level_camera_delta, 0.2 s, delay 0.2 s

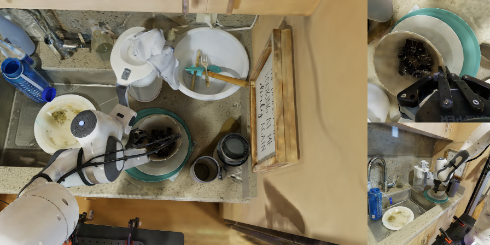R -148 1027 210, 24 97 5, -93 24 -28, 6. Camera 1276, 1 96 27, 100 -1 0

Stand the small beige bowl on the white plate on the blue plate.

R491512495502500501494
